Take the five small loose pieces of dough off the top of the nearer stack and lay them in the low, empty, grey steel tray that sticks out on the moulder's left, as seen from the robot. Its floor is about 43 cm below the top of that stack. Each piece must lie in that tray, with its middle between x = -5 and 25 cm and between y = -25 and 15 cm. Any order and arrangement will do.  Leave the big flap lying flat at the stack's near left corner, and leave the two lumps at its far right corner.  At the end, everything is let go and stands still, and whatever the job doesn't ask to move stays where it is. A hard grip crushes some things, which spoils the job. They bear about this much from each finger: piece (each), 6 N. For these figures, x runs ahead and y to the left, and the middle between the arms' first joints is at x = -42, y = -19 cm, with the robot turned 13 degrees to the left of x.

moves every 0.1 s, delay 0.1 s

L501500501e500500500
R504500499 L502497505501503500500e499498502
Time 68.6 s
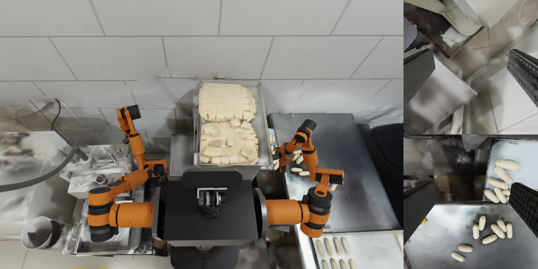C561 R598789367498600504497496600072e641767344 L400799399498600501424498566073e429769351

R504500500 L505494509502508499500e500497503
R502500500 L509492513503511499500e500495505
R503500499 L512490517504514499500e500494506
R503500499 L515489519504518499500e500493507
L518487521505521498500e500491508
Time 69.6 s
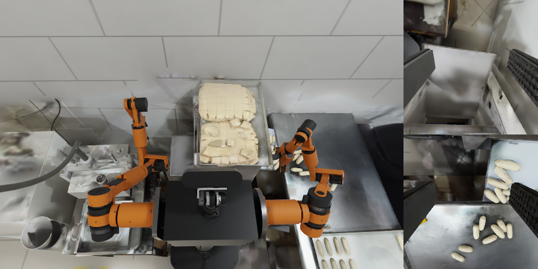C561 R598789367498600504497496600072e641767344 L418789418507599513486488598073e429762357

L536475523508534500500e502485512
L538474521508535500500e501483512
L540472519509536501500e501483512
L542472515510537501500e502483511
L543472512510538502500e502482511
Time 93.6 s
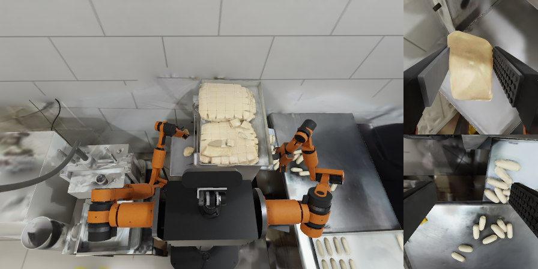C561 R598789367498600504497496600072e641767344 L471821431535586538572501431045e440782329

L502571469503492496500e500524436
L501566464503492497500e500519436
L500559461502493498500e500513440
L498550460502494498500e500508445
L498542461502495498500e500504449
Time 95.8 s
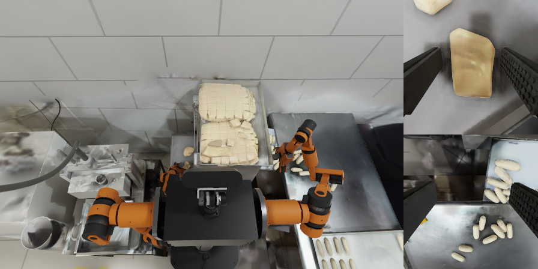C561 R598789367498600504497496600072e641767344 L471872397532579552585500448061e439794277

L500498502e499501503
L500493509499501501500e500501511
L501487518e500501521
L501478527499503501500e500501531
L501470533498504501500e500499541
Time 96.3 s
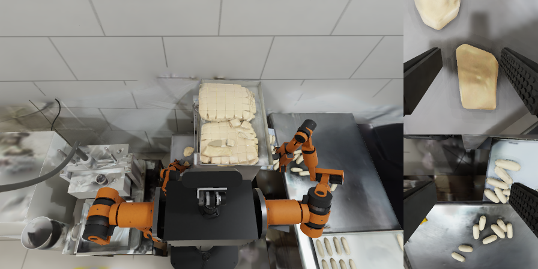C561 R598789367498600504497496600072e641767344 L471867402532580550584500446061e439794284

L501462538498504502500e500497548
L500454540498505503500e500493554
L499445539497506503500e501488559
L498437537497507503500e501483563
L498431533498507503500e500478563
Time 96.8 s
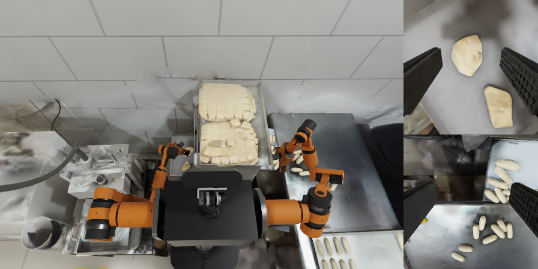C561 R598789367498600504497496600072e641767344 L470844421533585542579500438061e438790311

L496426528497508504500e500472563
L493422522497508506500e501466562
L491419515498508506500e501462557
L490420508498508506500e501459552
L488421503498507507500e501456548
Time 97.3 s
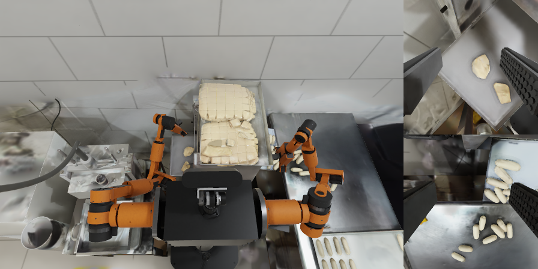C561 R598789367498600504497496600072e641767344 L467804432531590532568503427061e439774342

L486425497499507507500e501455542
L485432493499506506500e501458534
L485438490499505506500e500459530
L486447489500505506500e500464523
L488457490500504505500e500470518
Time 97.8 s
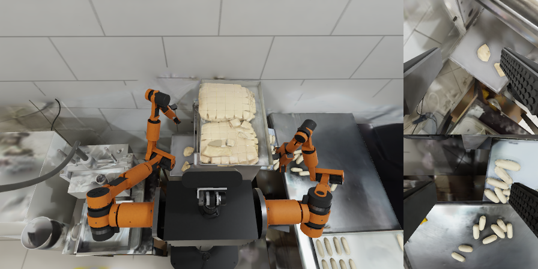C561 R598789367498600504497496600072e641767344 L460767429523594525558507419061e439752362

L491469492499502504500e500477512
L494483495e500487507
L497494498e499496502
hold
hold
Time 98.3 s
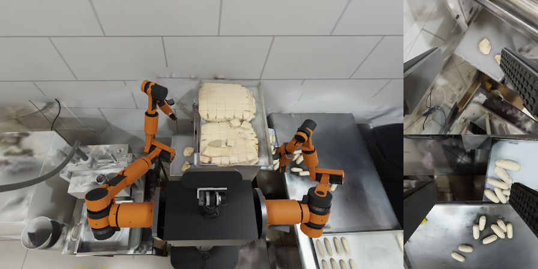C561 R598789367498600504497496600072e641767344 L457755426520595525555510417061e439743367

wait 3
L512499497500503500491
L524498494499506499491
L540497489497511497494e501495502
L553496485497514495500e497494505
L558495483498515495500
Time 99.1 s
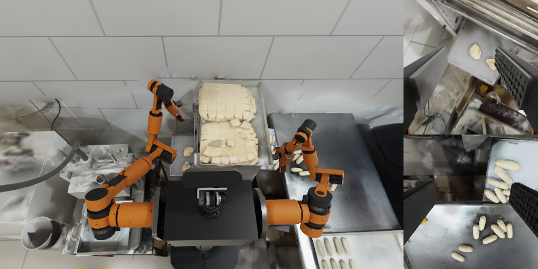C561 R598789367498600504497496600072e641767344 L471755422527595518545505411051e441741367

L560496482497516495500
L561495483498516494500e497489507
L562495483498516493500e496487507
L562495482499516492500
L561495483499515492500
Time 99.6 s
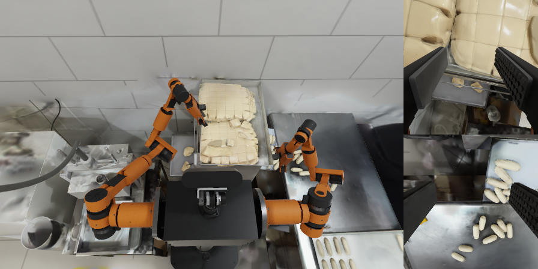C561 R598789367498600504497496600072e641767344 L502753414540592506519498402051e441736370

L562495483500515492500e498480508
L561494482500515492500e497477509
L561494482500515491500
L560494483501514490500
L548506486501510492500e501481505
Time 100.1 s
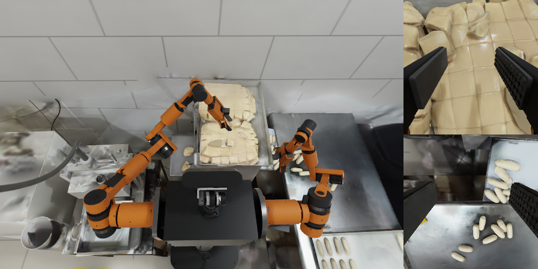C561 R598789367498600504497496600072e641767344 L535750406554584492490497401051e442726373

L535516490501507495500e500490503
L518518495500504497500
L505517499
L501510500
L500503500e497497502
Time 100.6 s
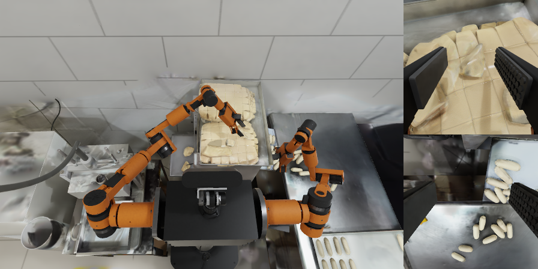C561 R598789367498600504497496600072e641767344 L552756401560579486478500403051e443723374

Le497496502
hold
hold
hold
L498505501500502500500
L496510502500505501500
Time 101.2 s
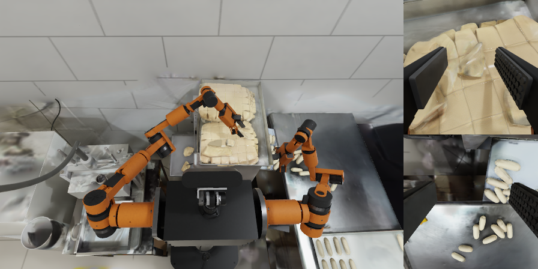C561 R598789367498600504497496600072e641767344 L552758400560579486476500403051e443723374

L497513501500503501500
L499514500
L500512500500500500483
L500510500500500500483e494502502
L500506500500500500489e494499503
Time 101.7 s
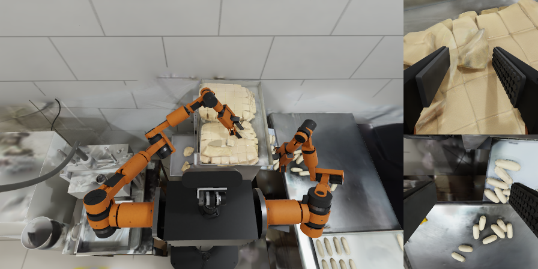C561 R598789367498600504497496600072e641767344 L551763401559579484473500404040e442724374

L500502500
L500501500500500500495
L500501500500500500495
hold
hold
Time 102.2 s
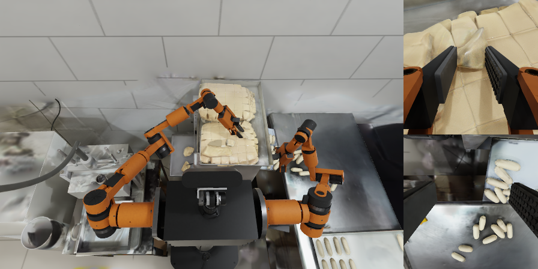C561 R598789367498600504497496600072e641767344 L551764401559579484473500404030e441724374

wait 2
L500494500
L500488500
L500483500
L500478500
L500480500
L500483500
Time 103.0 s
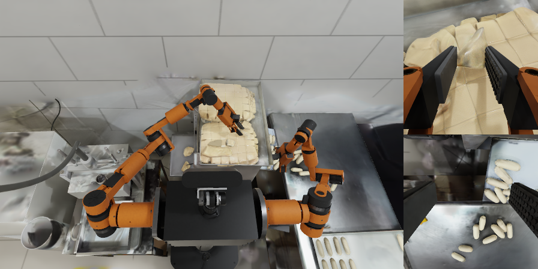C561 R598789367498600504497496600072e641767344 L550758402559579484473501404030e441720375

L500491500
L500498500
hold
hold
L498500501e499502500
L491499505502499502500e499505500
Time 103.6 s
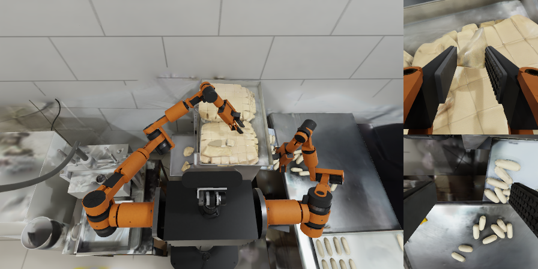C561 R598789367498600504497496600072e641767344 L550754402559579484473501404030e442718375

L482499510504497504500e498509499
L473498516504494505500e498513498
L464497524505491507500e498516497
L455497530506488508500e498518496
L445496534506484508500e497521495
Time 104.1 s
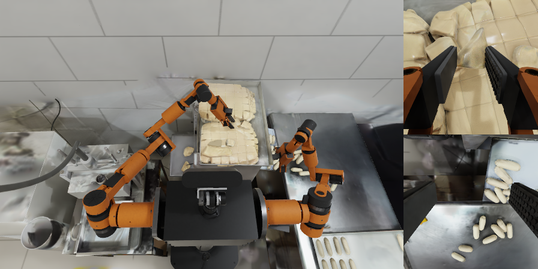C561 R598789367498600504497496600072e641767344 L535753411551586497484506401030e441723374

L435496537505479507500e496523494
L427498535503475507500e497523493
L421501528500473507500e498522493
L420503520498472506500e498520493
L422506511497472505500e498519492
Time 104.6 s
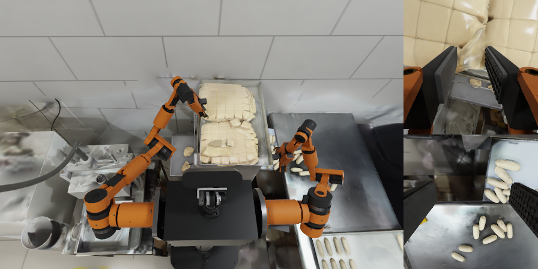C561 R598789367498600504497496600072e641767344 L497751427535592520526511404030e440734371

L430509502496474503500e498518492
L441509497495477502500e499515494
L457508495496482502500e499510495
L476505495498490501500e500506497
L491502498499497500500e500502499
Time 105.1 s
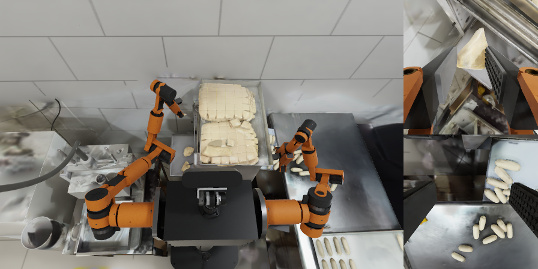C561 R598789367498600504497496600072e641767344 L466755426520595525562507422030e439742368

hold
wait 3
L501502501e500501499
L503507505500498499500e500504498
L506514511500496497500e500508496
L508521517501496496500e500512494
